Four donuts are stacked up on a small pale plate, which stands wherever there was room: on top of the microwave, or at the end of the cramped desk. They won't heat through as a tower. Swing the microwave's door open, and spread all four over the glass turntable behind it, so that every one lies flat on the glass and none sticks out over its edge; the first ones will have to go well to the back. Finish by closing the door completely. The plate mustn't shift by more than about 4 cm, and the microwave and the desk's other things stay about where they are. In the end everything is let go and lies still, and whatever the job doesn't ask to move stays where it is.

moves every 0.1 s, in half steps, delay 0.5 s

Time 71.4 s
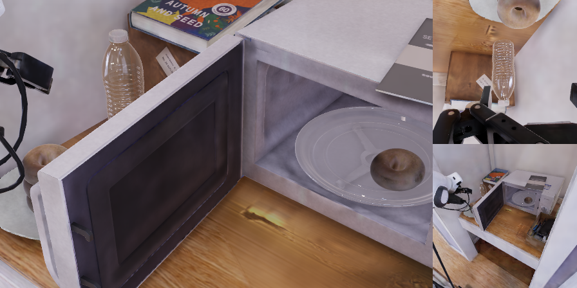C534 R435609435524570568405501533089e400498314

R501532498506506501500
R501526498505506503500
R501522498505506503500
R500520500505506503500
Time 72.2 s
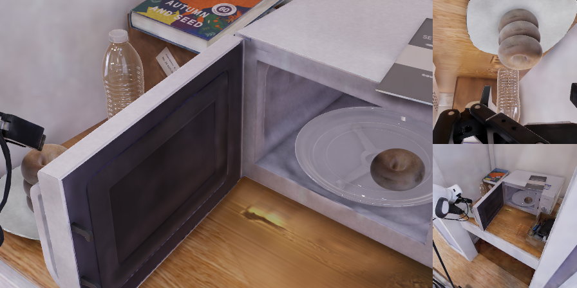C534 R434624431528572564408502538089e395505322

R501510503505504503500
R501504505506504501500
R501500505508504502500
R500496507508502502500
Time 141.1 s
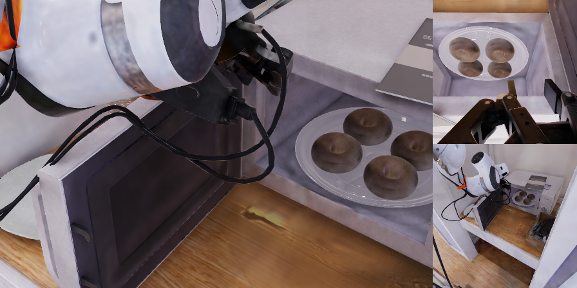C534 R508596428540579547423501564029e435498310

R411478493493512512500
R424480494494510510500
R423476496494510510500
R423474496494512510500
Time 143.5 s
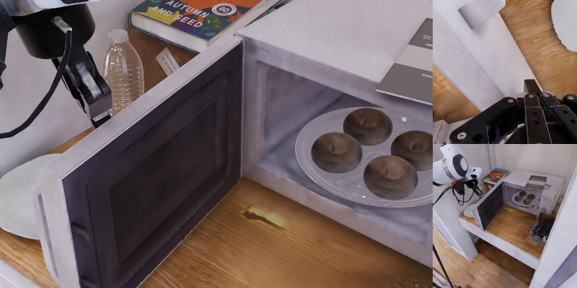C534 R470606408524596512451501587000e422491298

R574498470508486491500
R577496477508486491500
R580496483509484489500
R593496486510482487500
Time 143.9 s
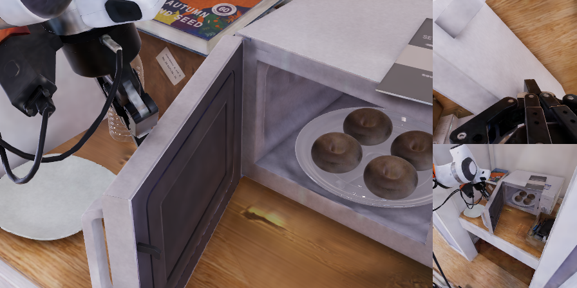C534 R482607402526596514450501587000e424491297

R576500490508486491500
R583504499508486491500
R586506508508484491500
R600506516511482490500
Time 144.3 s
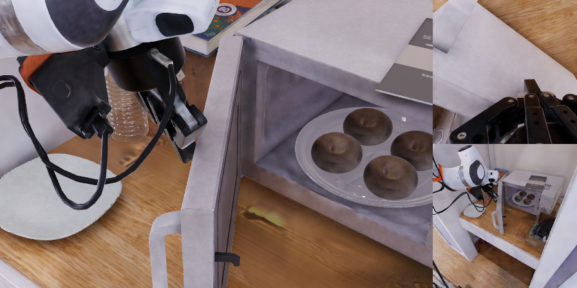C534 R492607399528595517446501584000e426491296

R587506518508486491500
R594506526509488489500
R596504535509486489500
R605504542509484489500
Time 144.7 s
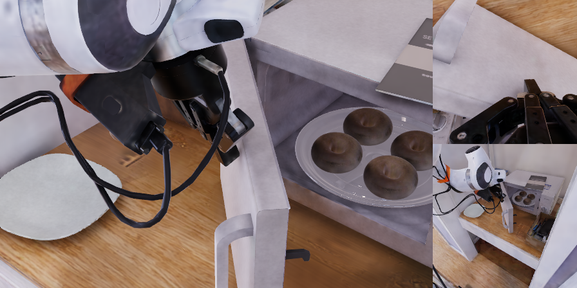C534 R504606396530593522440500580000e429491297

R588504539508488491500
R591504546509488489500
R587504553509486489500
R588504555509486489500
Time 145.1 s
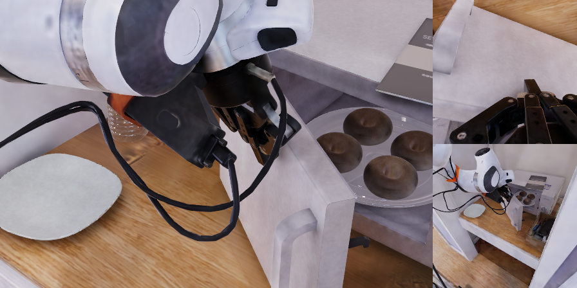C534 R515606397531591527435499576000e432493300

R572504548508488491500
R565504546508490491500
R556504543507492492500
R552504541509492494500
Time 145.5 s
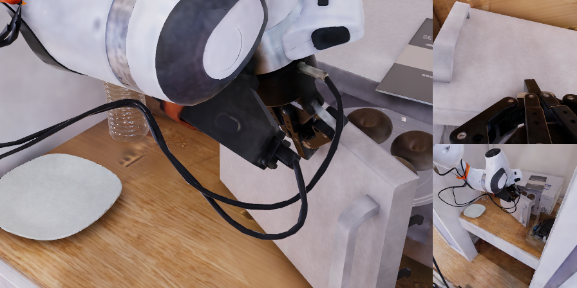C534 R525606400532589531432500573000e436496304

R547504535509494494500
R541504532507494492500
R538504530506496494500
R535502528506496494500
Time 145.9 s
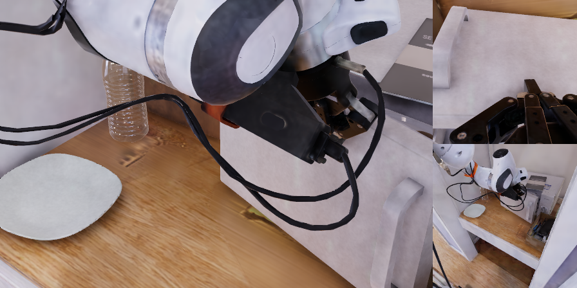C534 R533606405533588534428500569000e441499308

R535502528506496494500
R536502526508496495500
R534502525508496495500
R530504520505496496500
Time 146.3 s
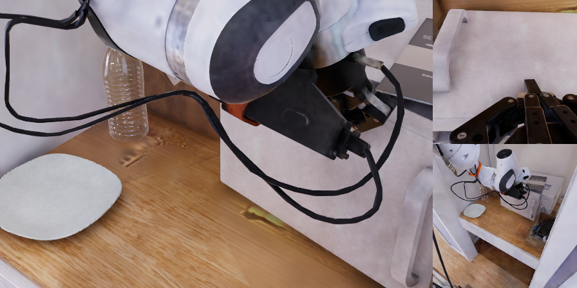C534 R537606408534587536426500568000e444501310

R526504516505498496500
R522504513505498496500
R519504511
R517502510
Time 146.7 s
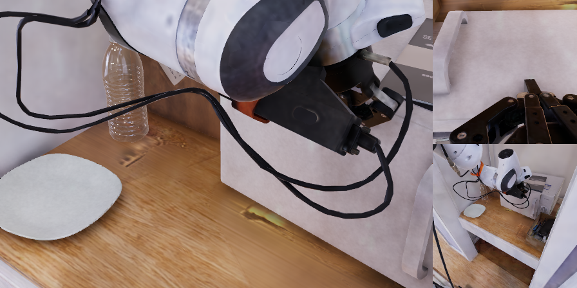C534 R539606410534586537426500567000e446503311

R517502510
R516502508
R513502506
R509500505
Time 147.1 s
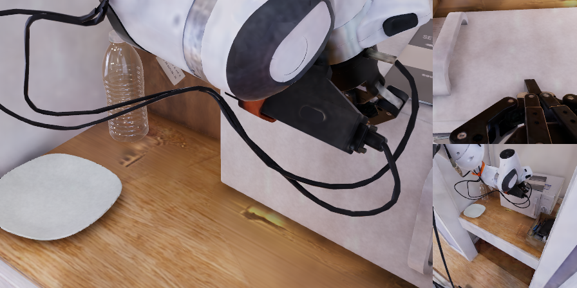C534 R541606411534586538425500566000e447503312

R508498507
R508498507
R508498507
R508498507
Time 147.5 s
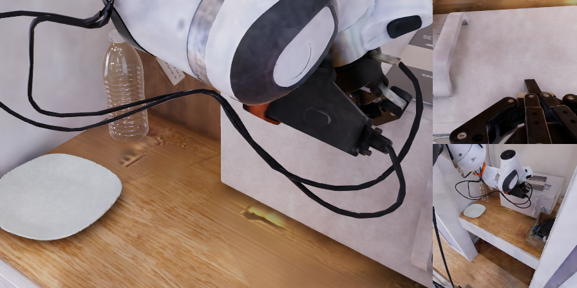C534 R542606412534585539425500566000e448504312

R508498507
R508498507
R508498507
R508498507
R508498507
R497478493501500498540
R487460483500500500540
R467428461499500502540
R445400448498500503540
R430390434497500505540
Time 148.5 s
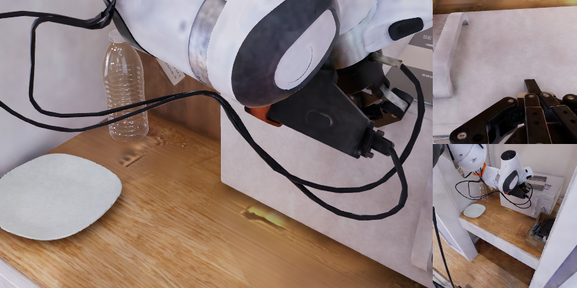C534 R542606412534585539425500566000e448504311

R421398422494500506540
R429436429493500508540
R442472442493500508540
R455498454493502508532
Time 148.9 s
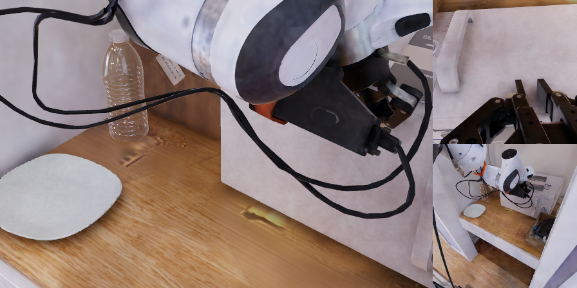C534 R543601410535585540425500566030e446502309

R466510463494502506523
R470510468494502506514
R473506472494502506505
R478500475495502504500
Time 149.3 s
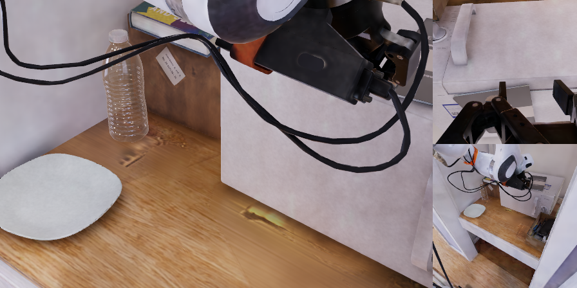C534 R537587405535585540424500565066e440496302

R483496482
R490496489
R496498495
hold
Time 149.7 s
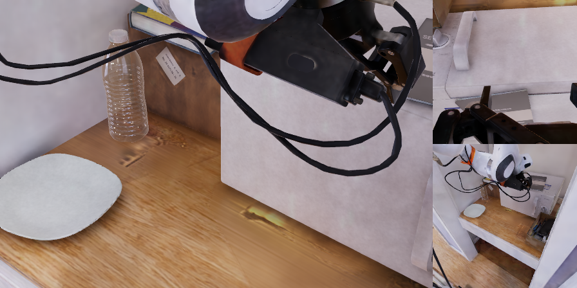C534 R535589403534586539424500565089e437494300

R503502502
R505502503
R505502503
R504502505
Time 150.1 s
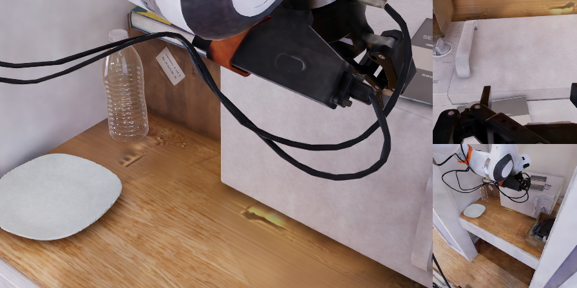C534 R532588400532587538425499566089e436493298

R504502505
R504502505
R504502505
R504502505
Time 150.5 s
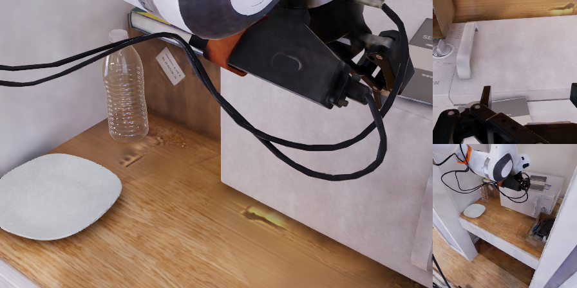C534 R532588400533587537425500566089e435493297

R504502505
R504502505
R504500505
R504498505
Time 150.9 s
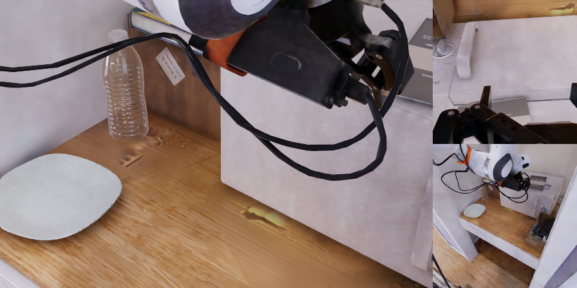C534 R532588400533587537425500566089e435493298

R504498505
R505498503
R503498502
hold
hold
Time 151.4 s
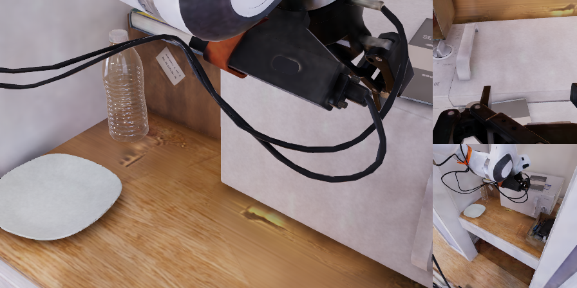C534 R532588400533587537425500566089e436493298

hold
hold
hold
hold
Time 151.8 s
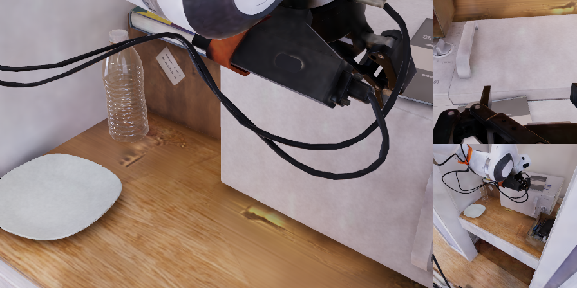C534 R533588401533587537425500566089e436494298

done
